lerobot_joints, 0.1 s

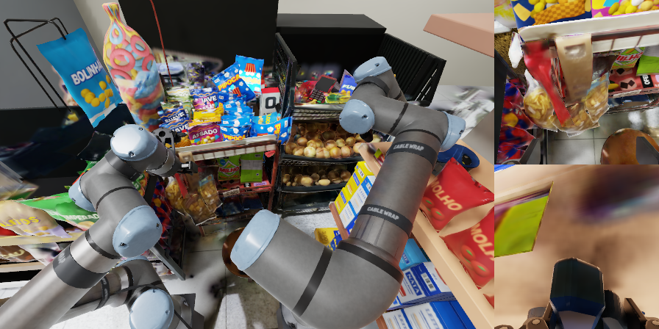R joints 50 -101 84 -90 -132 -118, 313 -573 985, -27 -64 -72, 94 -33 -6, 64. L joints 42 -126 109 -93 -69 -45, 372 178 878, 48 0 -88, 0 -100 0, 88. Camera -93 -39 1404, 68 -4 -73, -6 -100 -1
{"right_j1.pos": 49.8, "right_j2.pos": -100.8, "right_j3.pos": 84.3, "right_j4.pos": -89.5, "right_j5.pos": -131.6, "right_j6.pos": -118.4, "right_grip.pos": 73, "left_j1.pos": 41.7, "left_j2.pos": -126.2, "left_j3.pos": 109.3, "left_j4.pos": -92.6, "left_j5.pos": -69.0, "left_j6.pos": -44.9, "left_grip.pos": 100}

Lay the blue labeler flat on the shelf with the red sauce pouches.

{"right_j1.pos": 49.8, "right_j2.pos": -100.9, "right_j3.pos": 84.5, "right_j4.pos": -89.7, "right_j5.pos": -131.6, "right_j6.pos": -118.5, "right_grip.pos": 100, "left_j1.pos": 41.7, "left_j2.pos": -126.2, "left_j3.pos": 109.3, "left_j4.pos": -92.6, "left_j5.pos": -69.0, "left_j6.pos": -44.9, "left_grip.pos": 100}
